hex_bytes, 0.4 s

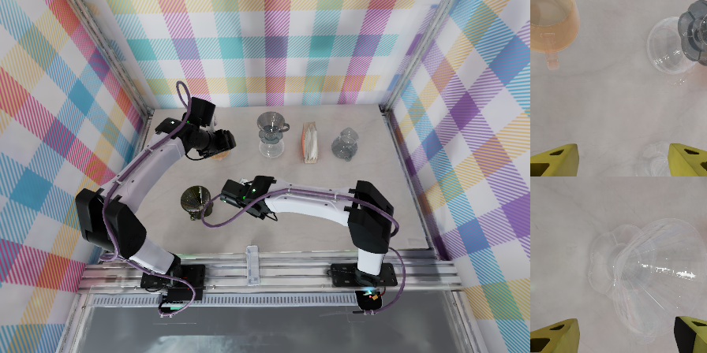R -7 730 331, 10 87 49, 51 -47 72, 53. L -148 640 483, 26 85 47, 92 -36 14, 50. Camera 854, -1 87 50, 100 1 0

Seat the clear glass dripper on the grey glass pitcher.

8007C995F8148167E26C277866D7D876C6EB92A759
